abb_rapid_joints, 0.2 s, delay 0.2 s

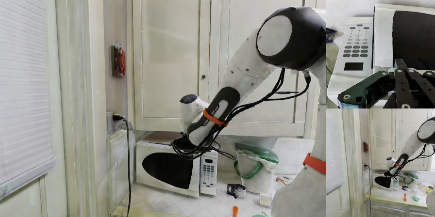R joints -33 1 21 -132 -43 154 72, 590 -155 241, 34 -38 -86, 76 66 1, 1. Camera -64 418 568, 85 -52 -11, -52 -85 1
MoveAbsJ [-33.0,0.9,20.7,-131.7,-43.0,154.1,72.2], vmax, fine, tool0;
g_MoveTo 0.6;

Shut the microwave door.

MoveAbsJ [-33.5,4.5,19.7,-127.6,-46.1,154.2,71.9], vmax, fine, tool0;
g_MoveTo 0.4;
